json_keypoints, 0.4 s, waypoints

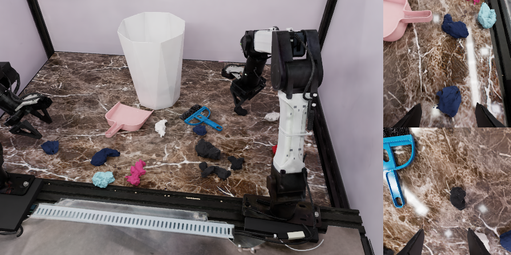R 381 -293 83, 12 12 -99, 75 -66 1, 54. L 164 316 90, -1 -61 -79, -100 1 1, 64. Camera -486 -221 767, 72 9 -69, 12 -99 0
{"right": {"points": [366.9, -307.4, 201.6, 353.2, -268.2, 83.1, 408.6, -317.0, 83.6]}, "left": {"points": [165.9, 389.9, 185.1, 122.2, 316.8, 90.7, 206.4, 315.7, 90.1]}}

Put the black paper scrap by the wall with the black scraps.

{"right": {"points": [379.2, -317.1, 198.7, 364.1, -277.1, 80.5, 420.9, -325.4, 80.4]}, "left": {"points": [165.8, 390.0, 185.0, 122.4, 317.0, 90.5, 206.0, 315.9, 90.0]}}
